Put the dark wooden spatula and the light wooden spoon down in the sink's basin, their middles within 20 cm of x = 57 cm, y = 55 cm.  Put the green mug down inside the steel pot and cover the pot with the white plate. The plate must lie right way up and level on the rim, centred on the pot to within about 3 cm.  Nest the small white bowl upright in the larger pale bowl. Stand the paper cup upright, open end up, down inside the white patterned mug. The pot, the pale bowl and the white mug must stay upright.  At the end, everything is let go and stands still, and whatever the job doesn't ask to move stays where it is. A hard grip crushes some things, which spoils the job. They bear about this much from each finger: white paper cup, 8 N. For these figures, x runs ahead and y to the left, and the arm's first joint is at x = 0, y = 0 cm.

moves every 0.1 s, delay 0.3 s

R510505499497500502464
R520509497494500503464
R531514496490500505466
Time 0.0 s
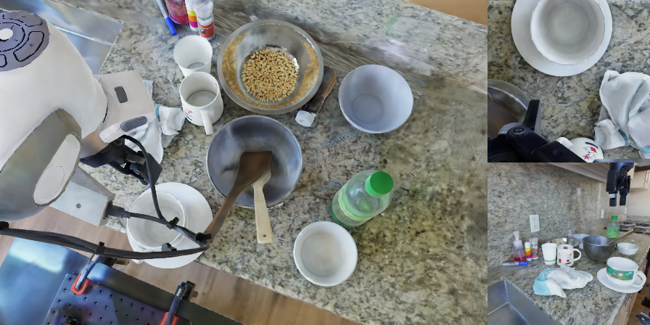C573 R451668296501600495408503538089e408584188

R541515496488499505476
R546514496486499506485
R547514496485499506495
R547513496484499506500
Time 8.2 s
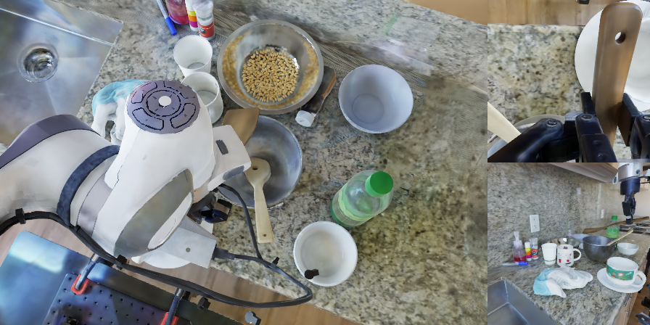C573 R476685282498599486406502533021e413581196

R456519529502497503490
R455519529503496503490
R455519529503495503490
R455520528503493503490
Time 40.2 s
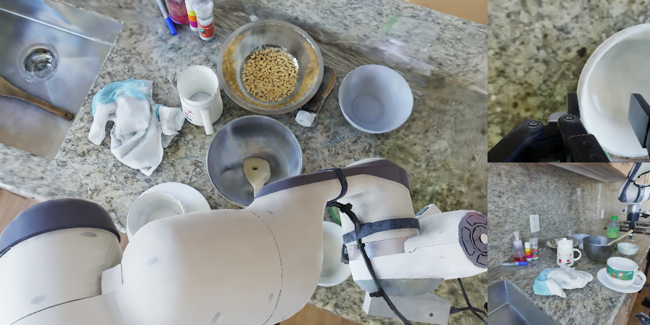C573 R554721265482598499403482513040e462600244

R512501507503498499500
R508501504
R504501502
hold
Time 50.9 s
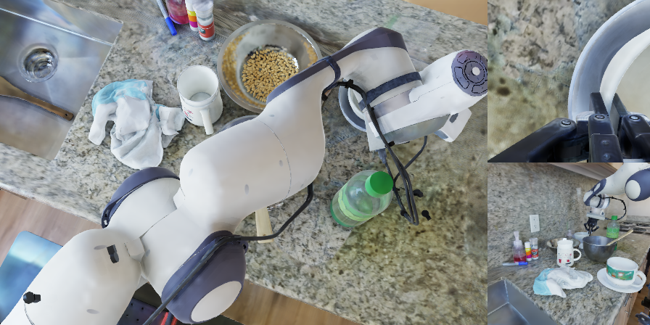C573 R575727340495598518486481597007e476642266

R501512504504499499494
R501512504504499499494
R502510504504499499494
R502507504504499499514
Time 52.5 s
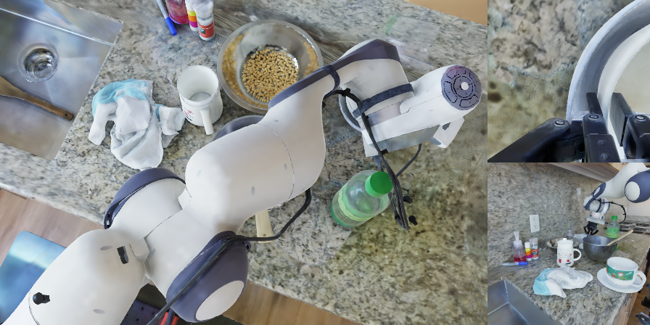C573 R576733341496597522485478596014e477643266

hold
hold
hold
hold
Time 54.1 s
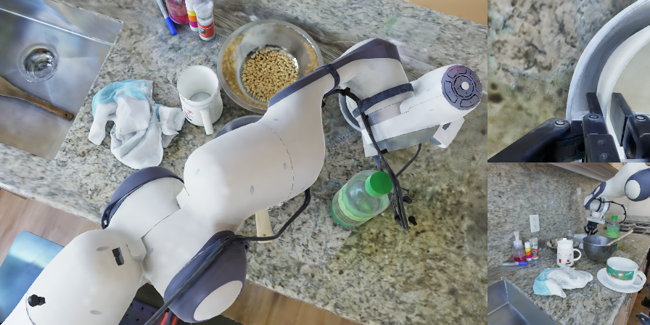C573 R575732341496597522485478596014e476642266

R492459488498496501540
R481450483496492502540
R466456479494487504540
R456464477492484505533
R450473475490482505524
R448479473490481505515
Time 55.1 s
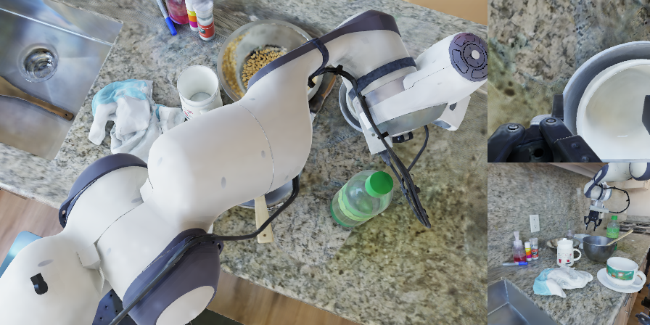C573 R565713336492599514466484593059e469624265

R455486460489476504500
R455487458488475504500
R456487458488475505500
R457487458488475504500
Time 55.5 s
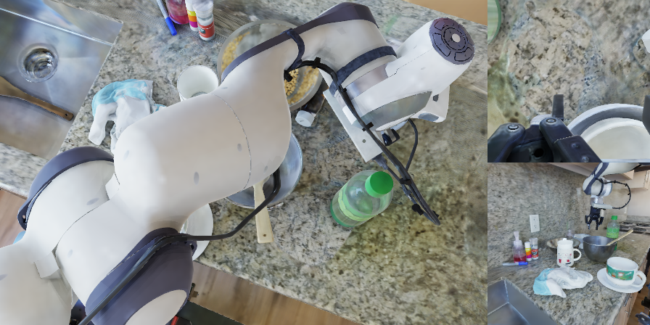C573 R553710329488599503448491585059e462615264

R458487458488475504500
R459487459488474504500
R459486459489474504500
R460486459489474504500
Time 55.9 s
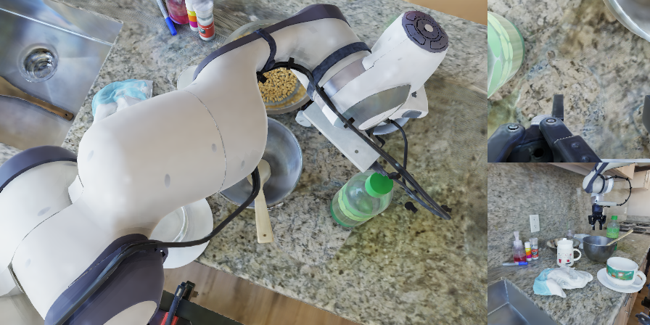C573 R542707319486598489429497570059e456607261

R461485459489475504500
R461485459489475503500
R462483460489475503500
R462481461489475503500
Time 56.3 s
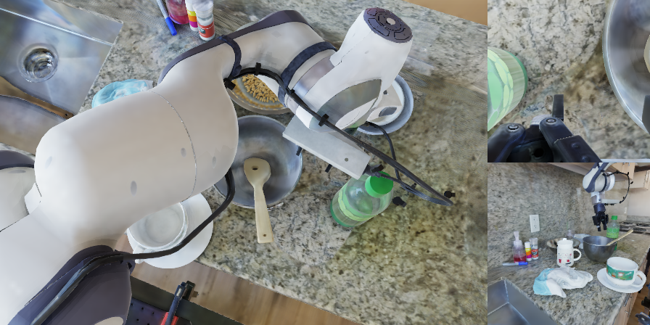C573 R531706310487596475413501550059e449600258

R463476464490476503500
R465472466490476503500
R475475475493483501500
R476472476493482501500
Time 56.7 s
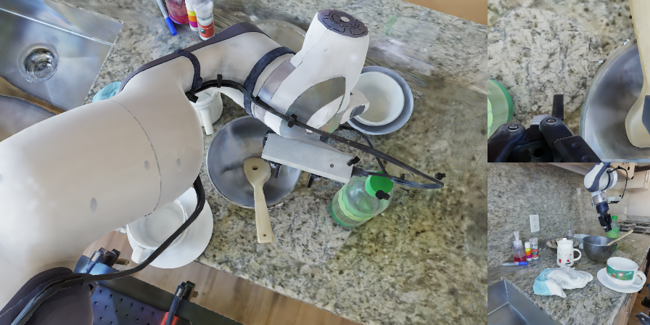C573 R521703300491592463404502527059e443594252

R475469473492481501500
R481476475493484501500
R487484480495489500500
R495492484497493499500
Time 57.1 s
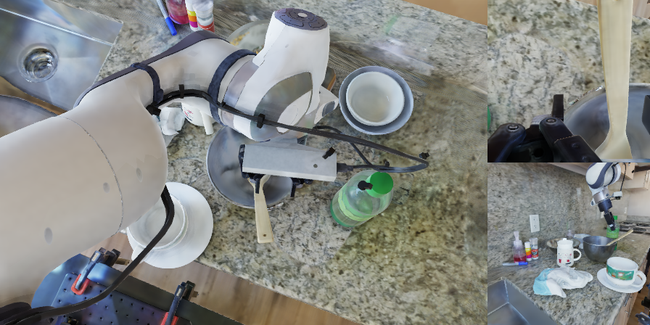C573 R512698293497589455400501508059e438588245

R500496486497495499500
R502498488498496498500
R504498491498496498500
R505498493499496497500
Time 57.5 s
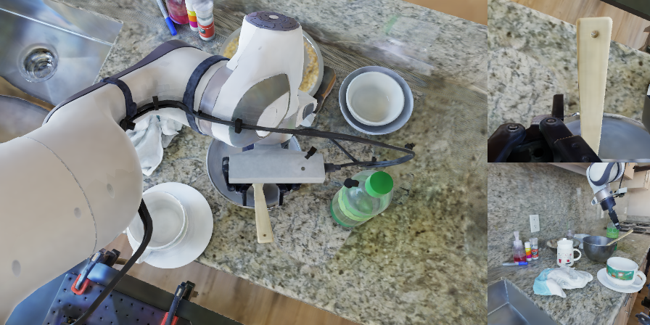C573 R507696288499587451400498498059e435585239

R507496496500496497500
R507494499501497497500
R508492500501497497500
R508492501501498497500
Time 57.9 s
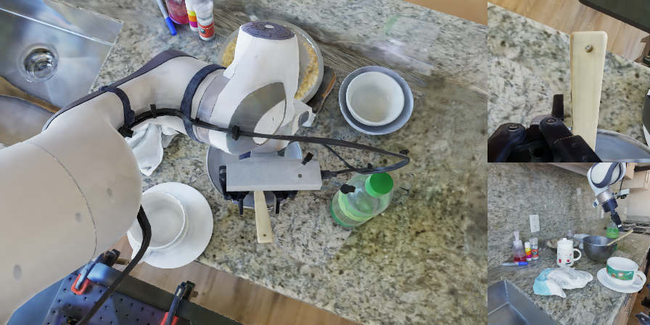C573 R505698285499586449400497497059e434585239

R509492501501498497500
R509492501501498497500
R507493501500498497500
R505495501
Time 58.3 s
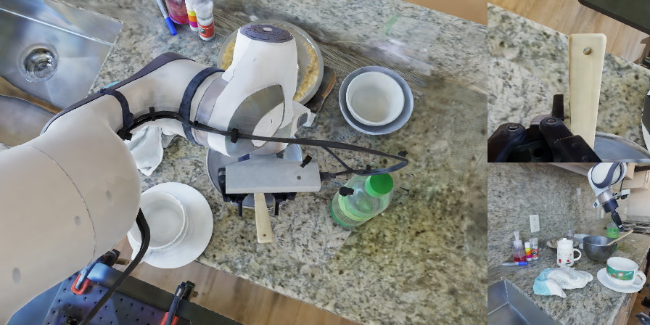C573 R505698284500586449400497496059e434585238

R503498501
hold
hold
hold
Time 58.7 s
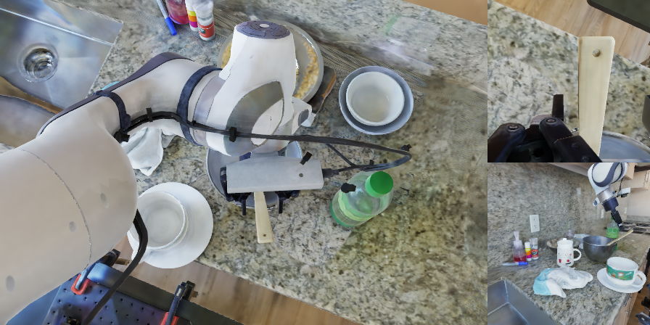C573 R507696284503586450400500494059e434584237

hold
hold
hold
R501512496500498500500
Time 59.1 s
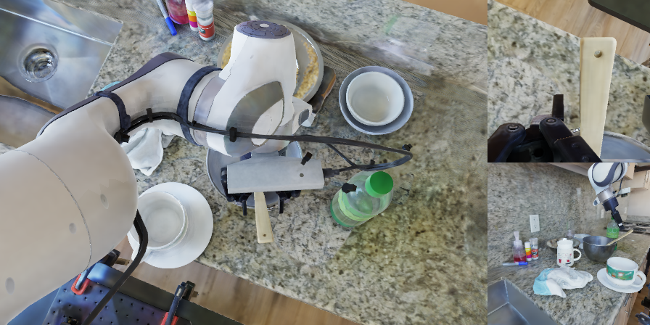C573 R507696284503586450400500494059e434584237

R502523492500496500500
R502533486500496500500
R502537482499496501500
R501528486
R501516491
R501506497500499501460
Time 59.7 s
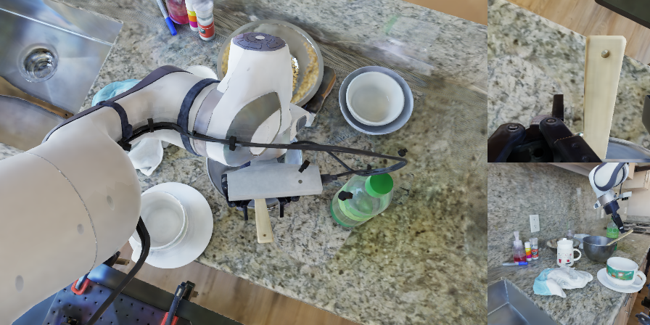C573 R508702282505587450400501491059e434585237

R501501499500499500460
R501500499500499500460
R501500499500499501460
R500500499500499501464
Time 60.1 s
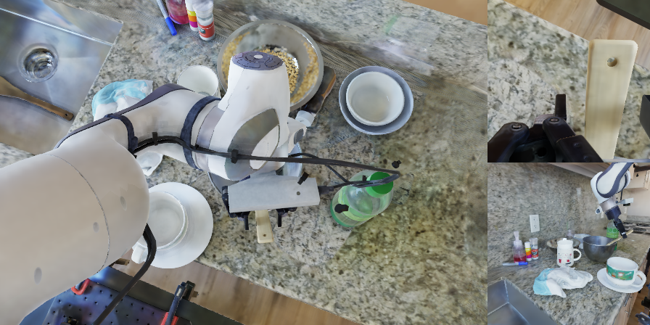C573 R508707280505586449400500490051e435585238

R500500499500499501473
R500500499500499501474
R500500499500500501474
hold
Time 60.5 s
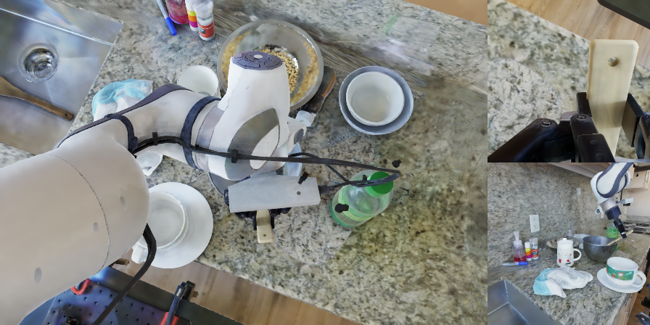C573 R508707280506586449401500490027e435585238

hold
hold
hold
R499489499502500500490
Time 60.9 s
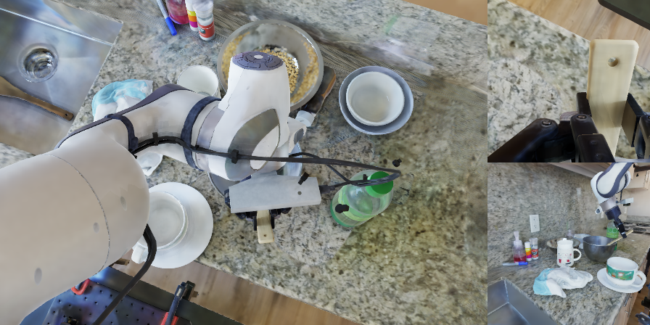C573 R508707280506586449401500489027e435585238

R499477498504500500490
R499465493511500501490
R498456488517500502490
R496451482522501503490
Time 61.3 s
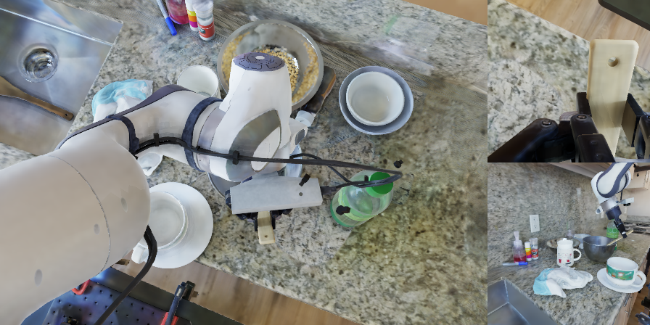C573 R508706279505586450401500489027e435585237

R493451480526501504490
R491456482527500504490
R490460485526500503490
R489474492519500502490
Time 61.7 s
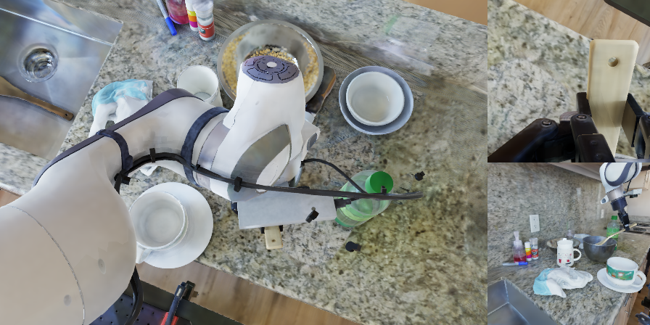C573 R511695276505592461401501489027e432582225

R488485498512500501490
R490495503506500501490
R492500506503500501490
R495501506
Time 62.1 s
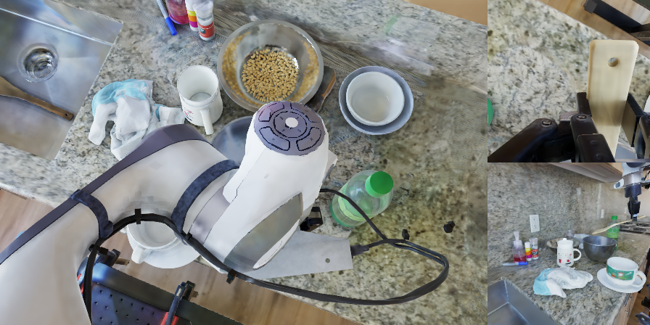C573 R511684271502598482401501490027e426580206

R496500506
R497499505
R499499504
hold
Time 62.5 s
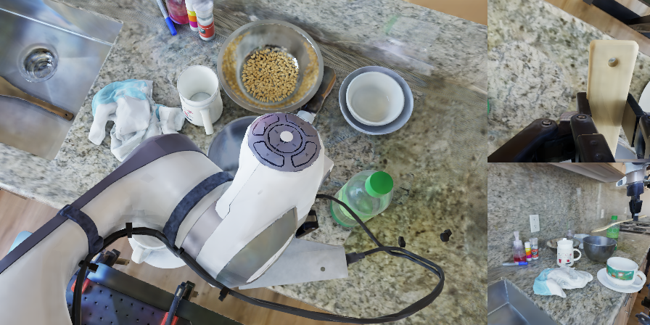C573 R509684271502599484401500490027e424580203

hold
hold
hold
hold
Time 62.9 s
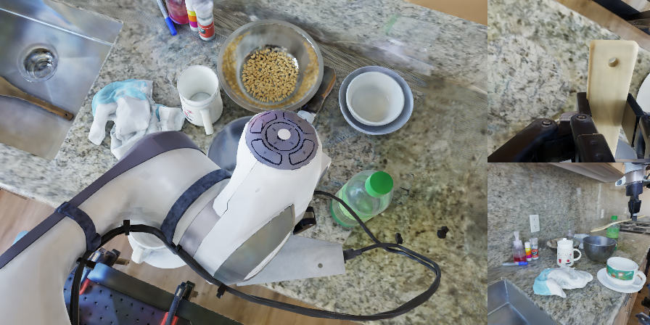C573 R508684272502599486401500490027e424580203

hold
hold
hold
hold
R490504506501498500490
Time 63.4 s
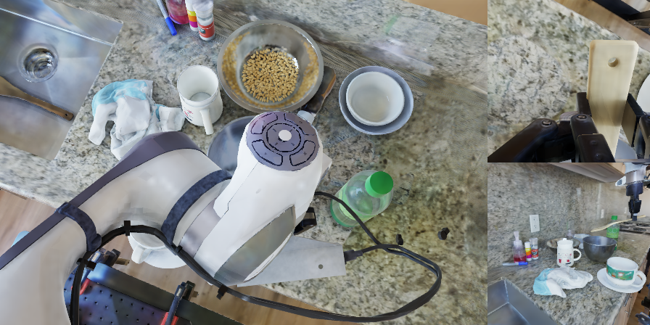C573 R509684272502599486401500490027e424580203

R480509512501496501490
R469514518502493501490
R461517521502492502490
R457518522503492502490
R455518522503492502490
R455517521504492502490
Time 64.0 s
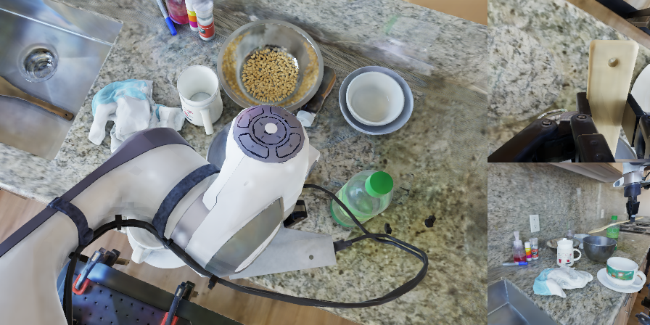C573 R503687276501599486401499485027e424580203

R455516520504492502490
R455516520504493502490
R455516520503493502490
R455516521503493502490
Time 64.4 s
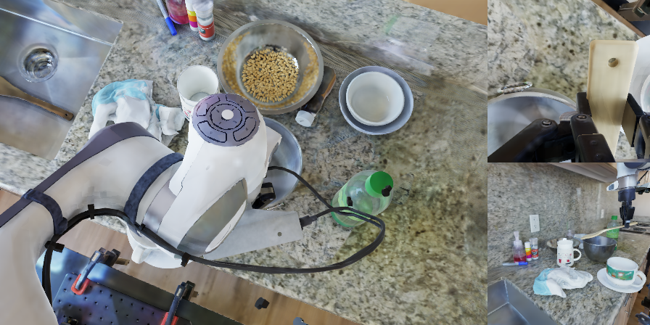C573 R493692283500599488403498477027e423580204

R455516521503493502490
R456516521503493501490
R456517521503493501490
R456518521503493502490
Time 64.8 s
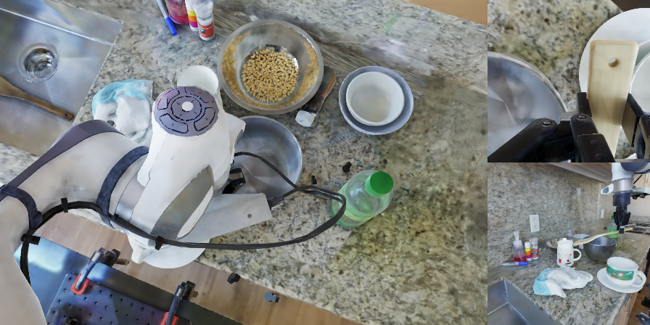C573 R481697290499600491405496468027e423580204

R456519521502494502490
R457520521502494502490
R458520522502493502490
R458520522502493502490
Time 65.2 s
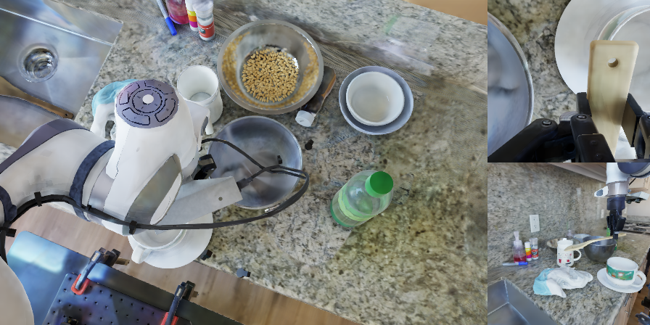C573 R469701296498600494408496460027e423580205

R458520522502493502490
R459521522501492502490
R459521521501492502490
R459521521501492502490
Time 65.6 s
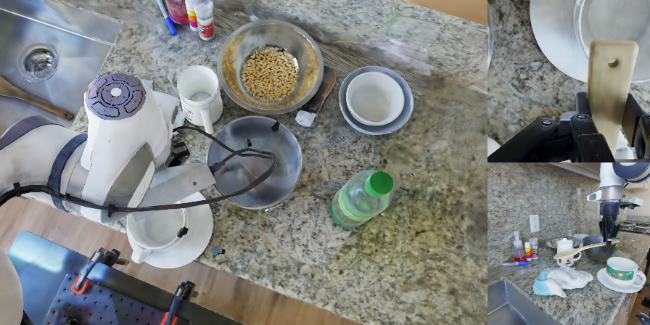C573 R457706303497600497412496453027e423579209

R459521522502492502490
R459520522502491501490
R459520522501491501490
R459520523501491502490
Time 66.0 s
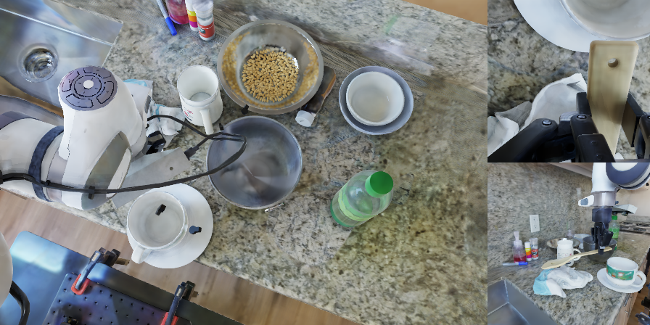C573 R445711310495600499415495447027e423579216

R459520524501491502490
R460519526501491502490
R460520527501491501490
R460520527501491501490
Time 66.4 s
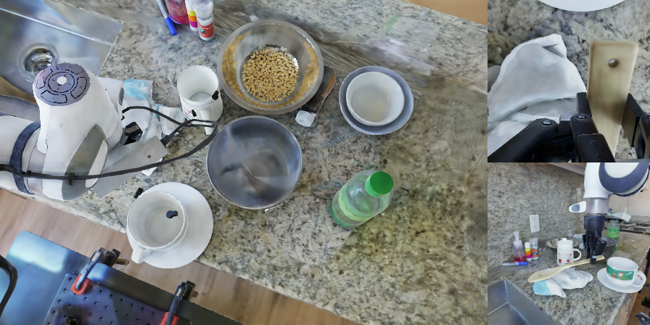C573 R433717316493600501420495440027e422580223

R459520527501491501490
R459520527501491502490
R459520527502491502490
R459521528502491502490
